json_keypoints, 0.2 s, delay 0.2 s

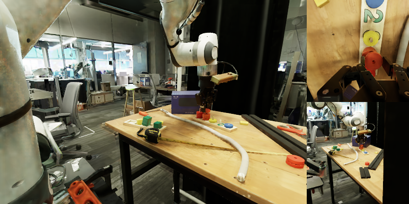R 723 110 70, 9 1 -100, -99 13 -9, 36. Camera 53 -282 267, 63 75 -21, 76 -64 -2
{"arm": {"points": [712.2, 108.2, 189.5, 750.9, 106.4, 72.5, 695.5, 113.4, 67.5]}}

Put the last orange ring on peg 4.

{"arm": {"points": [715.7, 110.0, 184.2, 747.5, 109.5, 66.6, 706.0, 114.6, 62.8]}}
